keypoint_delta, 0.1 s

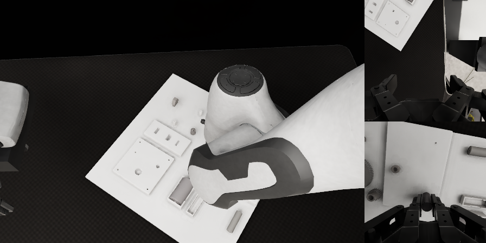R 88 720 298, 0 100 0, -40 0 -92, 15. L -243 449 167, 1 100 0, 2 0 -100, 85. Camera 771, 0 87 50, 100 0 0

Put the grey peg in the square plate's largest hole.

R500484499494500486506500514
